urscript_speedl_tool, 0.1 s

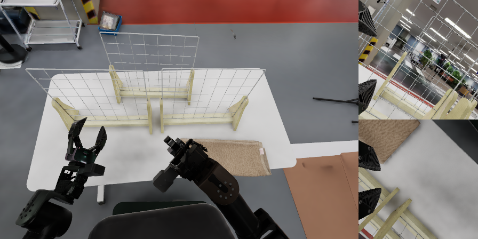R 28 739 256, -18 86 48, -74 -44 51, 31. L -275 689 325, 14 1 99, 57 82 -9, 74. Camera 866, 7 89 45, 100 -7 0

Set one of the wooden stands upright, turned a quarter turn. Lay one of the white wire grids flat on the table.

speedl(in_tool([0.007, 0.117, 0.067, 0.15, -0.03, -0.63]), a=5) # right
rq_move(168) # right
speedl(in_tool([0.015, -0.012, 0.016, -0.07, 0.09, 0.62]), a=5) # left
rq_move(56) # left
